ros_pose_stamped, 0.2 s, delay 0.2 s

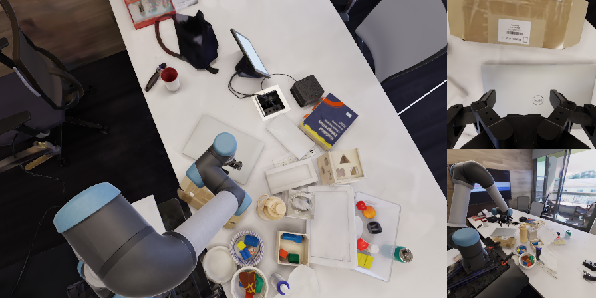R 440 330 160, 0 0 -100, -63 78 0, 85. Camera 344 134 1213, 10 23 -97, 92 -40 0
pose: {position: {x: 0.4402, y: 0.3304, z: 0.1597}, orientation: {x: -0.332, y: 0.943, z: -0.001, w: 0.002}}
gripper: {position: 0.0849}

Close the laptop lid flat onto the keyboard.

finished: true
